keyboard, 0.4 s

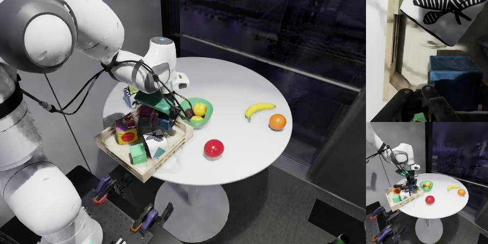R -67 675 694, -2 100 2, -86 -2 50, 45. Camera 773, 0 70 71, 100 0 0

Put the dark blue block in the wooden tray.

> f23 w1 x39
